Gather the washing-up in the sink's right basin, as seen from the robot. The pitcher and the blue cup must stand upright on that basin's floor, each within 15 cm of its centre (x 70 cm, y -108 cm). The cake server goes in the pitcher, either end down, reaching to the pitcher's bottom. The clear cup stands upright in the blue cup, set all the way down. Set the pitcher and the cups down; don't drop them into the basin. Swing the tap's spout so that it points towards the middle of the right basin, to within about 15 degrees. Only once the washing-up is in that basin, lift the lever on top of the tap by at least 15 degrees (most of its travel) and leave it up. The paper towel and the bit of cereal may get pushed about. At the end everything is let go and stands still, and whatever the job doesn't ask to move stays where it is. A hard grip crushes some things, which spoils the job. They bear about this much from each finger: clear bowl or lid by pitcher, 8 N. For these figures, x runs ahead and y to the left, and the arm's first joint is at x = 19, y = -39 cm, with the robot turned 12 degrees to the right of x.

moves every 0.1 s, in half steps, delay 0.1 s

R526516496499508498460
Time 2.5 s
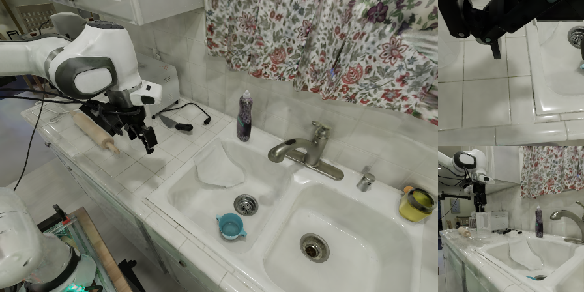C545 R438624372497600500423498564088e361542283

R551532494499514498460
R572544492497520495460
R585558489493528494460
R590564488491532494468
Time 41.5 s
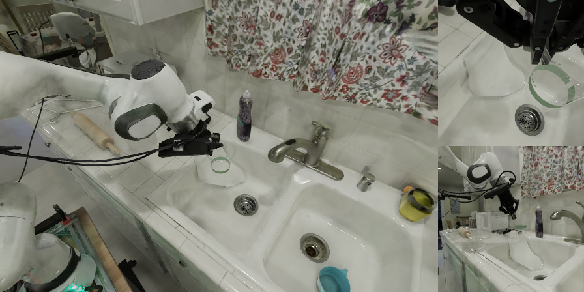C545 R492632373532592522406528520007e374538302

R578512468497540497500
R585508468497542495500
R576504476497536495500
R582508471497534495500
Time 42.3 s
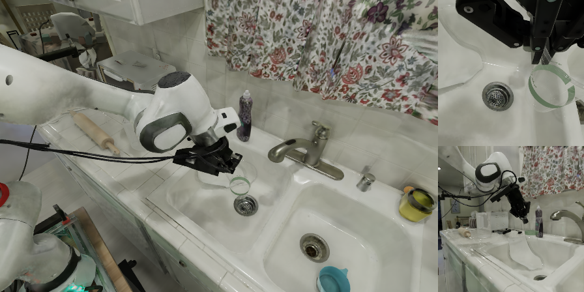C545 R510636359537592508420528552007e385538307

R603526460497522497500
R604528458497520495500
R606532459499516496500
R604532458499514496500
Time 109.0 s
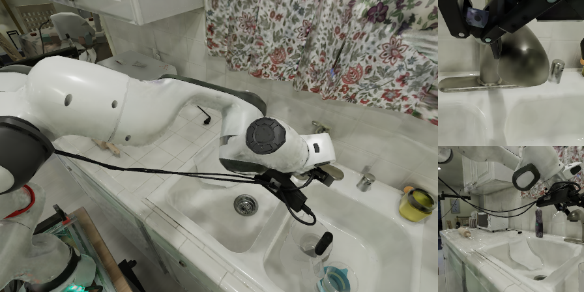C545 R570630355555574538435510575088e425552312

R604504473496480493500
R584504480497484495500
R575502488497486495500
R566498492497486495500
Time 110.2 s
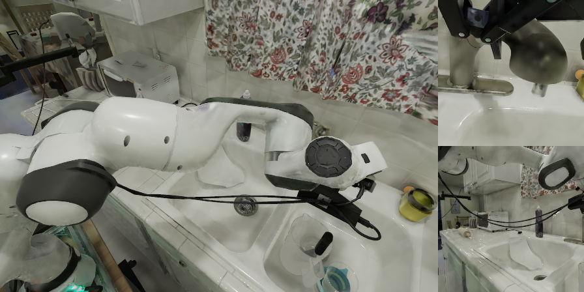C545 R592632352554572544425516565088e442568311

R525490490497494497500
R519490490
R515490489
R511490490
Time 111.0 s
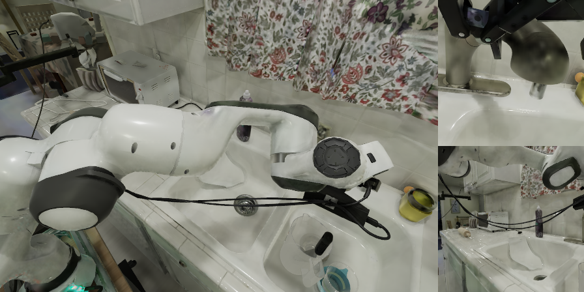C545 R595632352553572544424518562088e444571311

R505490489
R504492491
R502492492
R501494496
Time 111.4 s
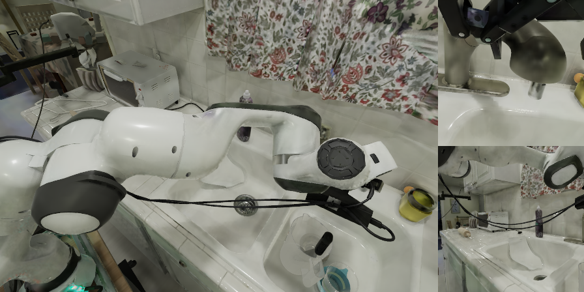C545 R596631351553572544423518562088e445571310

hold
R497502503
R497504505
R495504505
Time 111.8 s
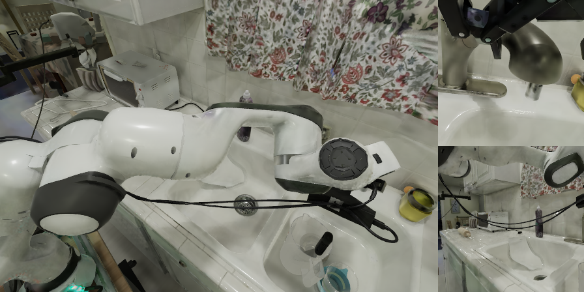C545 R596630350553572544424519562088e445571309

R495504505
R495504505
R495504505
R495504505
R495504505
R481468487
R465434468
R437410471
R410402479
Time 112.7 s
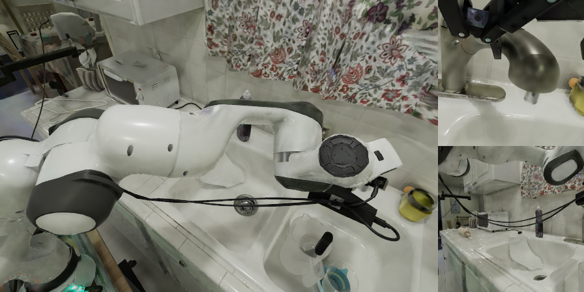C545 R596626349555571544425519563088e443569309

R392434510500498506500
R384468534500498508500
R389498546502500509500
R399514557507506506460
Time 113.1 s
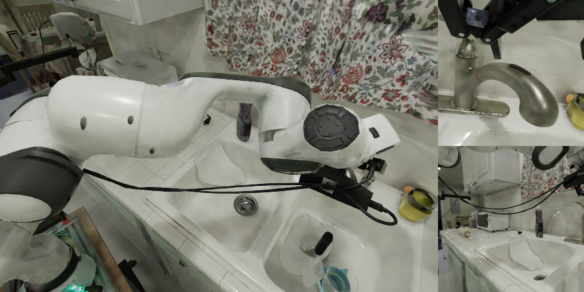C545 R588613350556570544425520563088e435560308

R410518562512512503460
R417520559515514500460
R424522563519520499460
R428522564524524496460
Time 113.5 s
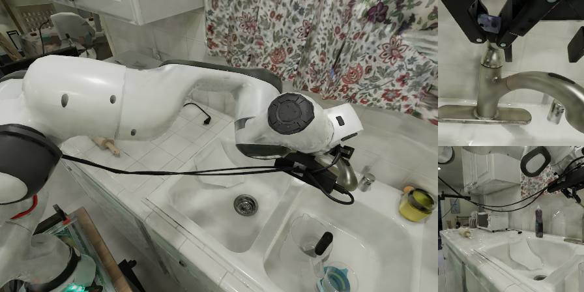C545 R577613361557568546427516567066e427553311

R437522552521522497460
R440524555523524498460
R446522550523524498468
R453520548521524497477
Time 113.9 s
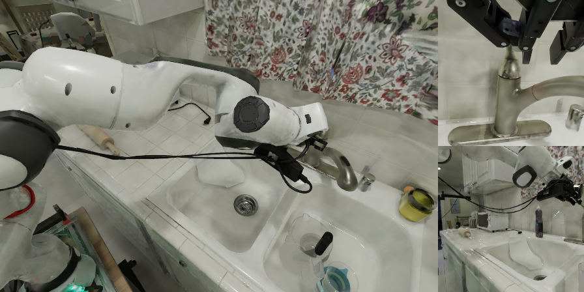C545 R570614373564561547436510576028e422551314

R473520541515518498487
R493520529509512498500
R510520519504508499500
R520522511504506501500
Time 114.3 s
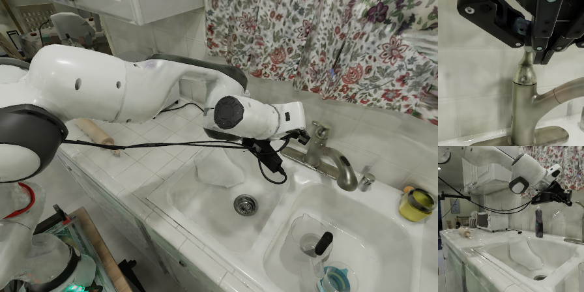C545 R565615383570555546444502583005e421551317

R524520510
R528516511
R530512512502504499495
R530512514500504498514
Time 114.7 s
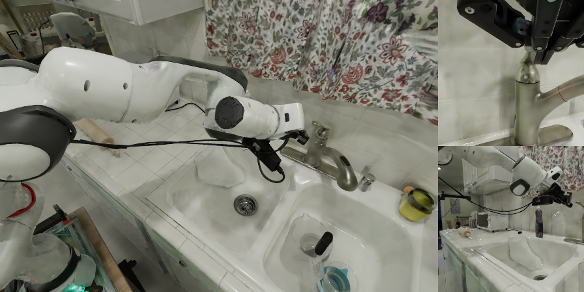C545 R566617385570554546445500584004e423552318

R528512513
R526514511
R521512505499502498493
R519512499499502498486
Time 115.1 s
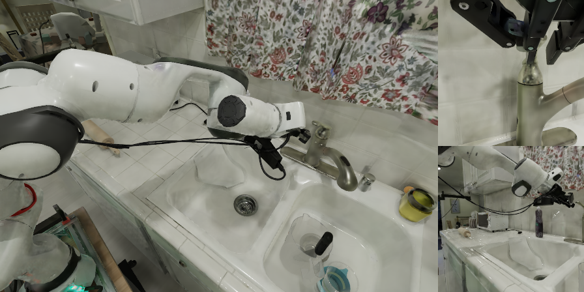C545 R568617387571554546446499584018e424554320

R517510496499502498488
R516510496
R513510497
R511510499
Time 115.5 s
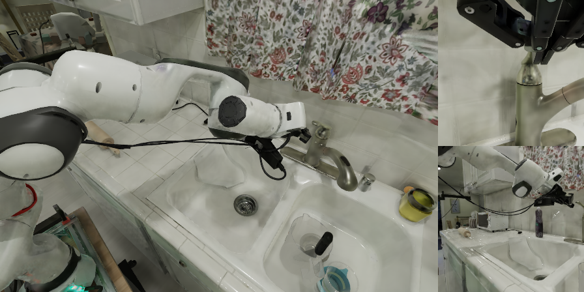C545 R569617387572553545447500585005e425554320

R509508498
R506504500
hold
hold
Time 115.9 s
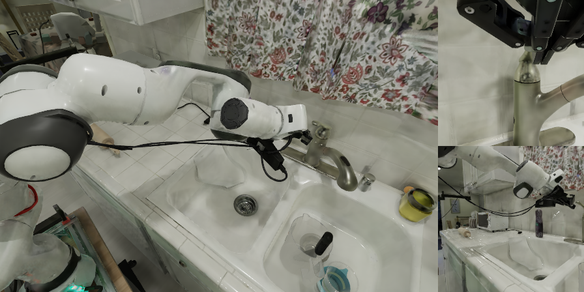C545 R570619387572553545448499585005e427555321

hold
hold
hold
hold
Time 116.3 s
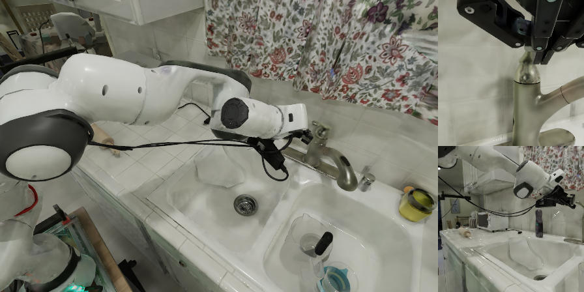C545 R570619387572553545447501585005e427556321

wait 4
R511494507
R525490517
R531482522
R532480527
R532482527
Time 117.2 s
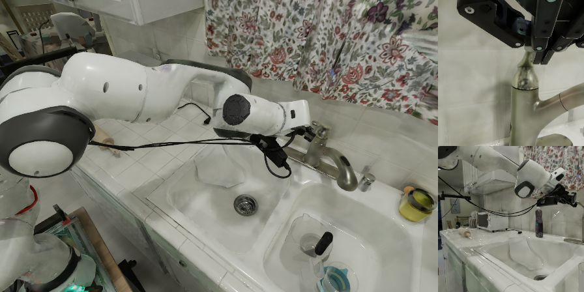C545 R572617388573552544448502585005e427556323

R533482523503498505495
R535482523503498505514
R539480526
R537482524
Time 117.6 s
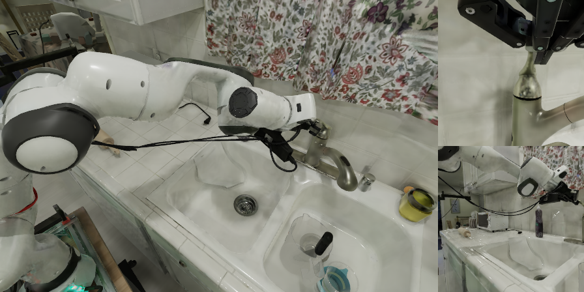C545 R576614391573553544447502585008e428558326

R533484523503500503493
R529484522503500503486
R530486518503500503488
R523490516
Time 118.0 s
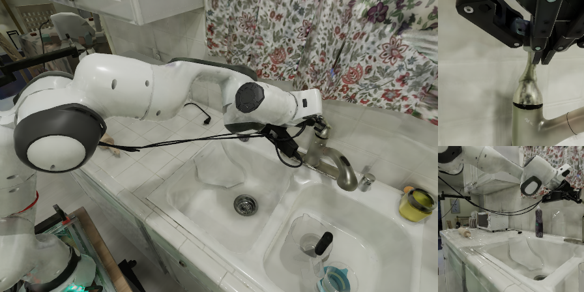C545 R579612393573553544447502585006e429560328

R517490513
R514494510
R510494509
R511496507
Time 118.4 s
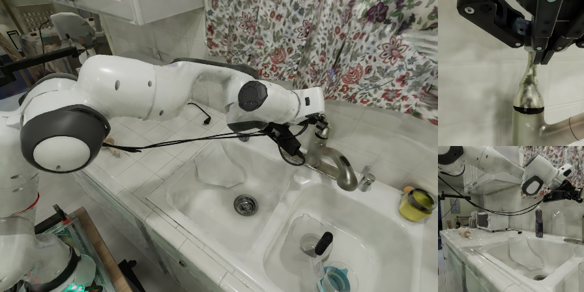C545 R581611394573552544447502585005e430561328

R509496506
R507496506
R505498503
R503498503
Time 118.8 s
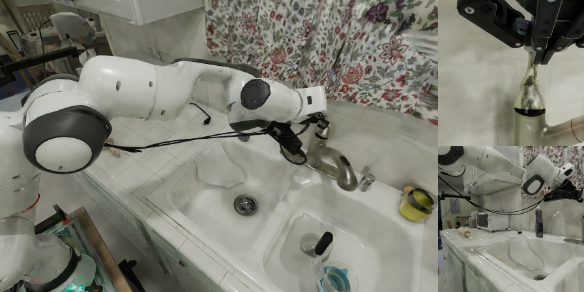C545 R581611394572553545447501585005e431562328

hold
hold
hold
hold
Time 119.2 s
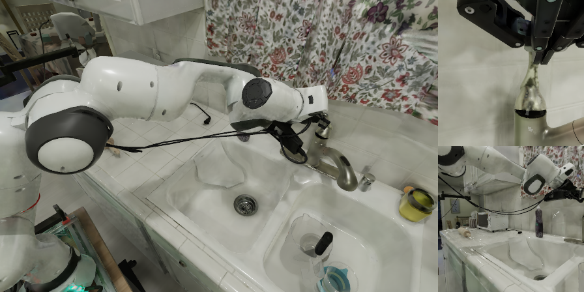C545 R582610395572553545447500585005e431562329

hold
R473506483
R449510466
R440512462
R419506446
R400498437
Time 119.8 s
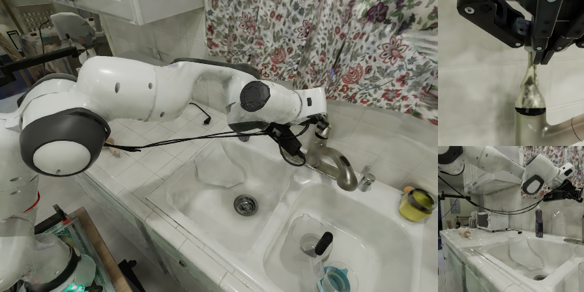C545 R580611393572552546447499585005e430560326

R403498442
R398490441496500501540
R398486441494502500540
R401488442494502500540
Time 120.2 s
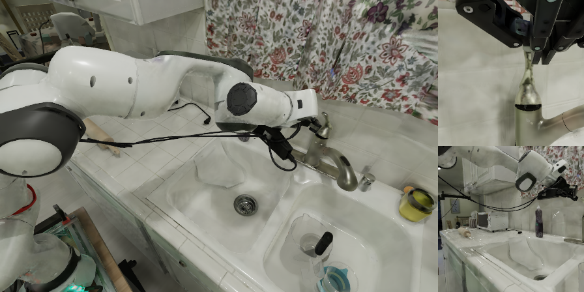C545 R573608389572552547446498584008e425554321

R418496450494502500540
R411490446494502500540
R400482437494502500540
R413488445496502501540
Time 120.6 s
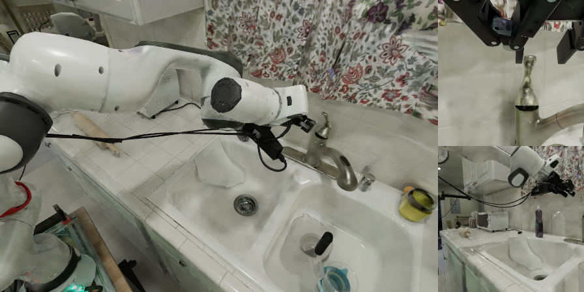C545 R564603383572552547446499584048e416548318

R429498455496502501536
R444512467495500503527
R456524476495500503518
R464528478495500503509
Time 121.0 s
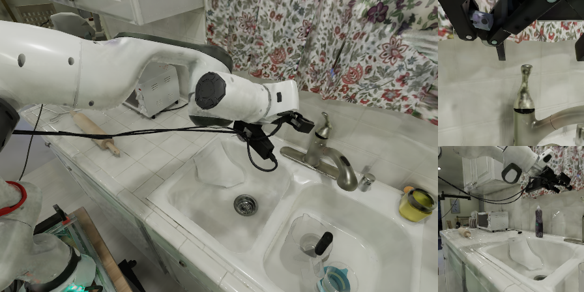C545 R558598380573551546447499585084e409545315

R468526481
R471520482
R479514486
R488508491
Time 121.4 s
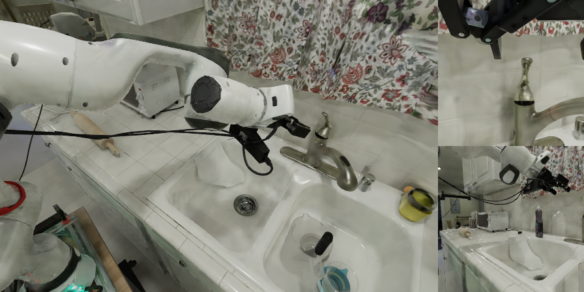C545 R556601378572553546447499585088e408544315

R495504495
hold
R506500501
R506500501
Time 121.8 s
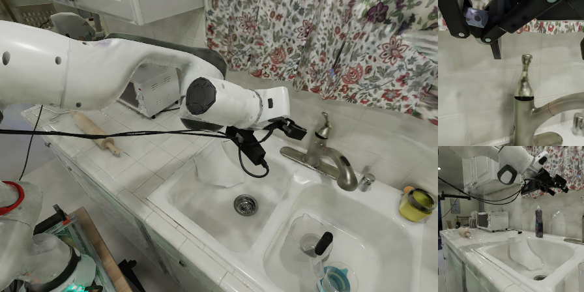C545 R553602377571553545447500585088e406543314

R506500501
R506500501
R506502501
R506502501
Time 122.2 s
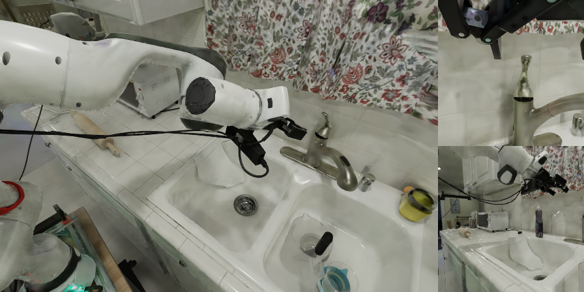C545 R553602377572553545447500585088e406543314

R506502501
R506502501
R505502503
R505500503
R505498503
R505496503
R503496503
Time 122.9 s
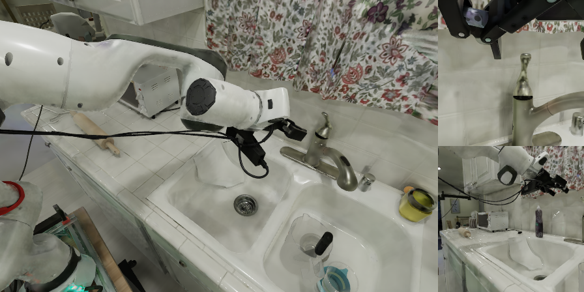C545 R554602377572553545447500585088e406543314

R503496503
R503498503
hold
hold
hold
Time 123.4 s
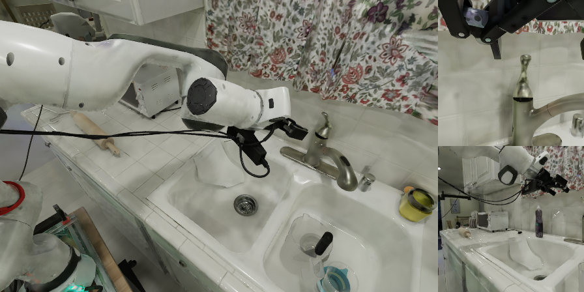C545 R554602377572553545447500585088e406543314

done
